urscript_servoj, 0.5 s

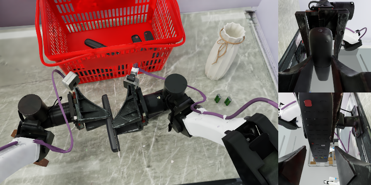R joints 34 112 58 54 -71 90, 242 62 210, -26 97 0, 0 0 -100, 56. L joints -9 90 31 58 66 -89, 272 87 211, 25 -97 0, 0 0 100, 35. Camera 14 0 870, 44 0 -90, -1 -100 0
servoj([0.5890, 1.9583, 1.0079, 0.9392, -1.2445, 1.5711]) # right
rq_move(102) # right
servoj([-0.1624, 1.5714, 0.5358, 1.0096, 1.1499, -1.5552]) # left
rq_move(158) # left

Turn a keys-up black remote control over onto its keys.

servoj([0.4782, 1.8517, 0.8551, 0.9182, -1.2567, 1.2568]) # right
rq_move(101) # right
servoj([-0.0654, 1.4756, 0.4732, 0.8559, 1.1873, -1.5402]) # left
rq_move(255) # left
